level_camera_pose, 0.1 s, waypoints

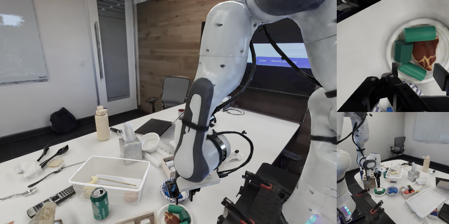R 74 537 487, 1 100 -1, -96 1 -28, 55. Camera 657, 1 35 94, 100 -3 0
R518634372501600499404501472055

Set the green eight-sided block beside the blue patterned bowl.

R521643372500600500403500475054
